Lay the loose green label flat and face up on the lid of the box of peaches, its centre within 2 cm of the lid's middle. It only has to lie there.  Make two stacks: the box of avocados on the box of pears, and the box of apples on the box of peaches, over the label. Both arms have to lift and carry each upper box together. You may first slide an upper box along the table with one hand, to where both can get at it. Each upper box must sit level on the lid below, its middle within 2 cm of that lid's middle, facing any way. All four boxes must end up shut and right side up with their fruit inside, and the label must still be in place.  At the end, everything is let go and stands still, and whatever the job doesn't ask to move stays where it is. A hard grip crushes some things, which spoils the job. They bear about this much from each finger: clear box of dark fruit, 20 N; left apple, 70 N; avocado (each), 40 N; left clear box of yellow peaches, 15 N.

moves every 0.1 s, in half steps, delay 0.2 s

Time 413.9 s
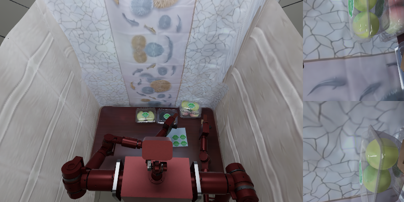C557 R595794408517500598500600500073e581801264 L542788406557525578486597479073e429768356

L496498495
R501500498 L497498496500498500500
R501498498 L497498496
L497498496
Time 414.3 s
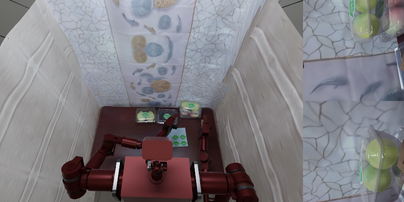C557 R595794407517500598500600500073e581801264 L541788405557525578486597479073e429768356

R499500497 L497498496
R499500497500498500500 L497498496
L497498496
R500498500 L497498496500498500500
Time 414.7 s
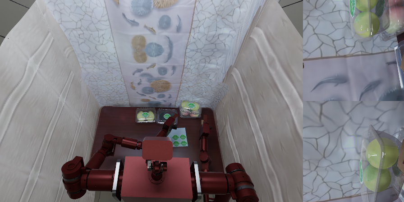C557 R595793407517500599500600500073e581801263 L541787404557525578486597479073e429768356

R499498497 L497498496
L497500496
L497500496
Le502492505
